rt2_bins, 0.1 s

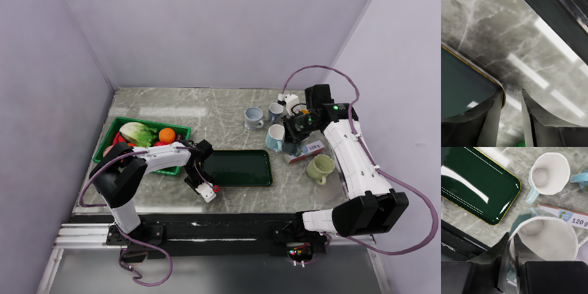R 291 -254 233, 41 31 -86, 56 -83 -3, 9. L 180 68 28, -36 -30 -89, -63 78 -1, 30. Camera -124 9 863, 51 -3 -86, -2 -100 2

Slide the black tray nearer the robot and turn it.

0 128 128 128 128 128 128 255 128 128 128 128 128 128 169
